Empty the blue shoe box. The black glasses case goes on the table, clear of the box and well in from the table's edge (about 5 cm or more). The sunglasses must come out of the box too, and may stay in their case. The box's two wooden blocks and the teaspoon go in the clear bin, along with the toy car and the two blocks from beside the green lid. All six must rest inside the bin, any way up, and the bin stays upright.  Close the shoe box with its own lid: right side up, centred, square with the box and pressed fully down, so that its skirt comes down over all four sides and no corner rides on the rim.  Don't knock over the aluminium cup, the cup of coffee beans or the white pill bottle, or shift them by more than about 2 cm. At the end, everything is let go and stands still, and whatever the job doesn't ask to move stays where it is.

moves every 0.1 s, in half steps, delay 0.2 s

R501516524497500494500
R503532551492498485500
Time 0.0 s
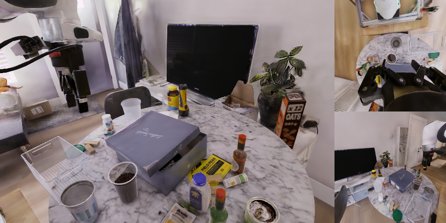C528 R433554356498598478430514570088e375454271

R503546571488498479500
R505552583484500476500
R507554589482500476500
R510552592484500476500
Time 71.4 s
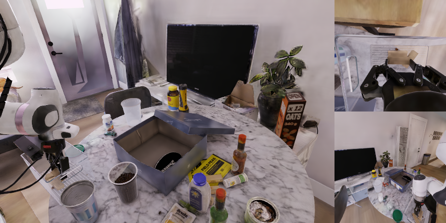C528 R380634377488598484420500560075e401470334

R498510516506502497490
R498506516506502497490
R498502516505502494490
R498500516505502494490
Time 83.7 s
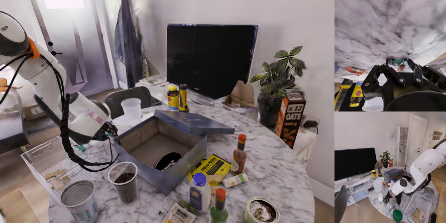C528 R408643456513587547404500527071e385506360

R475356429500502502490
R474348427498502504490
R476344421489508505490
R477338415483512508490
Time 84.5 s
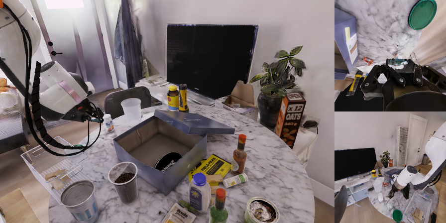C528 R402607441514590541406499533071e393472337

R465460370481512512490
R467480374483512510490
R478492403489510509490
R479494411489512509490
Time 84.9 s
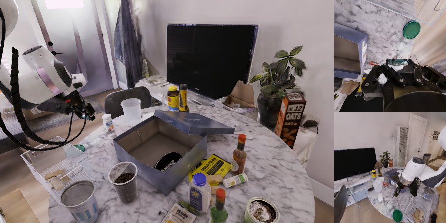C528 R398600427512594531408499539071e396463325

R479492413489512509490
R474490407489514511490
R470488402489514511490
R470486398489514509490
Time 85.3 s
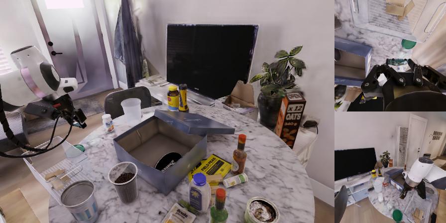C528 R393601414510597523410499543071e395459317

R472486399489514509490
R474496403489516511490
R474508407487518511490
R473518413487518513490
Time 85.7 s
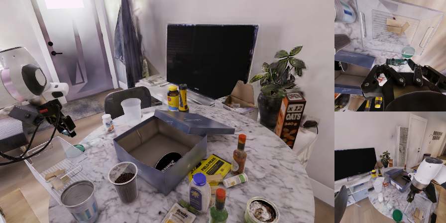C528 R388601397508599514413500549071e392456309

R476542439487518513490
R482560464487518513490
R488578485487518513490
R490594501491516511490
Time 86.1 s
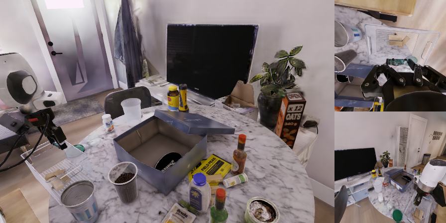C528 R385607385505600505416501555071e391455308

R492606515495514510490
R497594526499512508490
R499590530501510506490
R499580532504510502490
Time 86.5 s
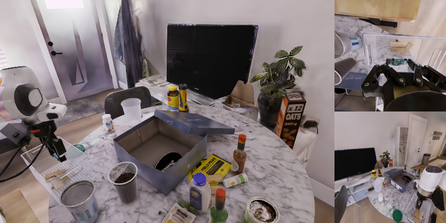C528 R384617381502600499418502557071e393459316

R497570530506510503490
R497560528506508501490
R499548526506508501490
R503540526506508501490
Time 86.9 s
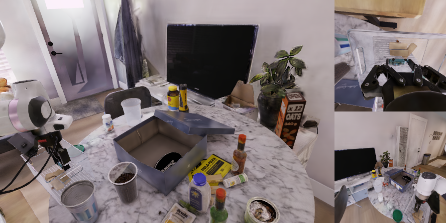C528 R384627382500600497418502558071e394464328

R505534527506508499490
R505530527506508499490
R505530525506508499490
R503530524508508499490
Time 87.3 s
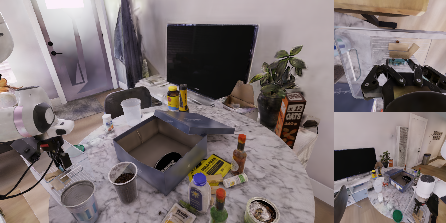C528 R383632382500600497418502558071e394468333

R506530523508508499490
R506526523506508499490
R508520523506508501490
R508514523506508501490
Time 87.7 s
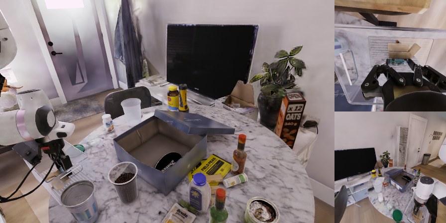C528 R383635382500600497419502558071e393470335

R508510523506508499490
R508510521506508499490
R508510521506508499490
R506510517506506501490
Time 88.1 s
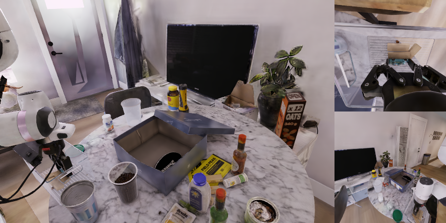C528 R383636383500600498419501559071e393471337

R505508511504504500514
R501506506502502500513
R500500502500502500513
R498496502500500500507
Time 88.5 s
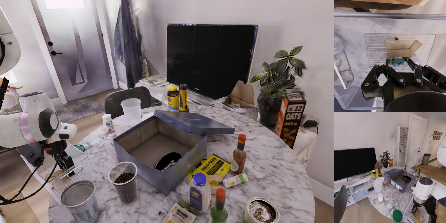C528 R384637385500600500420500561076e392472338

R498496500
R500496498
R500496496
R500496496
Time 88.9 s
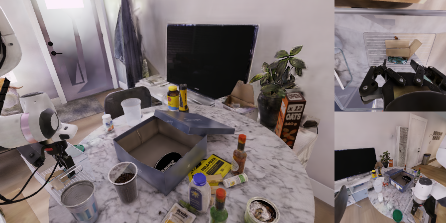C528 R384638385500600500421500561084e392473338

R500496496
R500496496
R500496496
R500496496
R500496496
R500496496
R500496496
R500496496
R500496496
R500496498
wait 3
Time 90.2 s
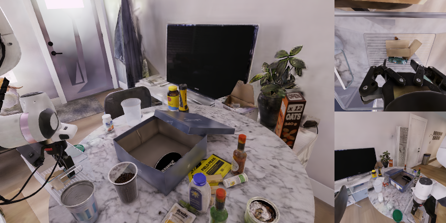C528 R384637385500600500421500561084e392472338

hold
hold
R502462504
R501422510
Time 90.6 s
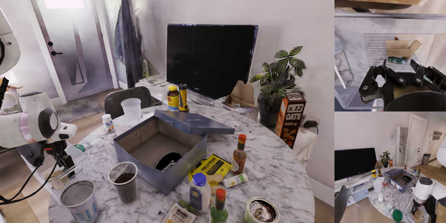C528 R384637385500600500420500561084e392472337

R503384512
R507358509
R516344502506502503493
R521338494508502505493
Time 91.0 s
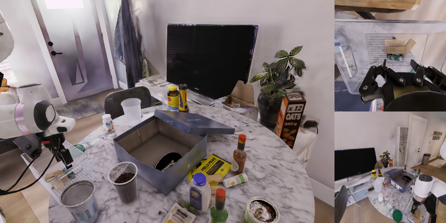C528 R383628387499600499420500561084e393467330

R547374489508502505489
R574410486508500503495
R592444488508500503500
R575470492
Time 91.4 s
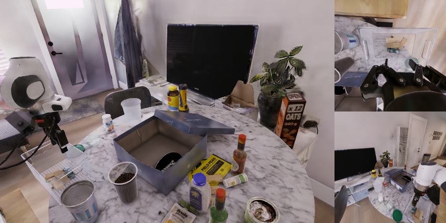C528 R387605387496600501421496561071e392456310

R579488496504502502496
R583500499504502502500
R595506500506502503500
R578506502
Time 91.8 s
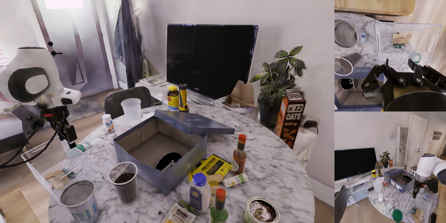C528 R398602385494600503421493561067e392454302

R584504507506502503495
R585504511506502503495
R599504514506502503500
R581504519506502501500
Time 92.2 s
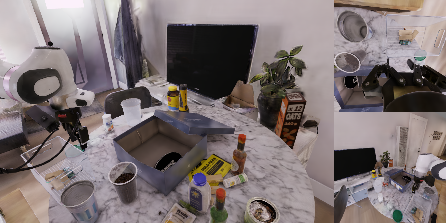C528 R408602383492600504421492561064e394454302

R584504521506502503495
R588508521504502502495
R602510521504502504500
R586512521
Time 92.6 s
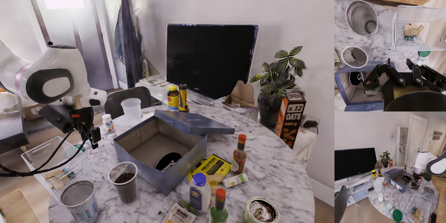C528 R419601383491599507422489561058e397454302

R590512522502504504495
R594514522502504504495
R606514521
R588514519502502502500
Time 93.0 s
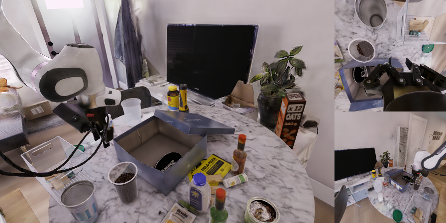C528 R431601383489599509422486562053e400454303

R595516518502502502500
R599516516504502504500
R611516516
R595516514
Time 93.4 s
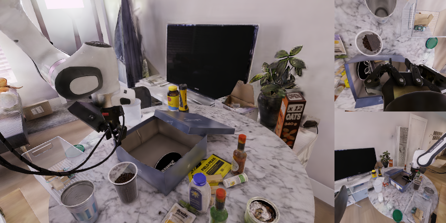C528 R441601383488599510423484562051e403456306

R599518514502504502491
R601520515502504502491
R613520514502504504493
R595520512
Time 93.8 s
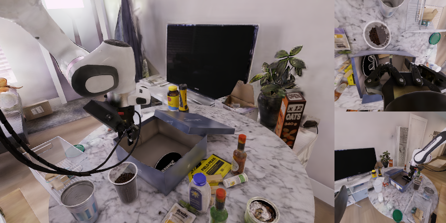C528 R454600384485598513424481562042e408457308

R601522513
R605524511500502502500
R617524512
R600524508500502502500
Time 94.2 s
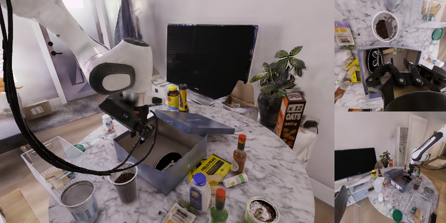C528 R464600384484598514424479562042e412459310

R603536511502504502488
R603548511502504504488
R607554511502504504490
R590552509
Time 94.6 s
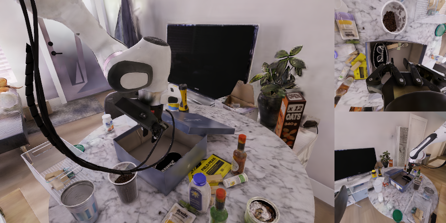C528 R475600385482597515425476561035e418462313

R565562511
R539568512
R525570513
R521568512
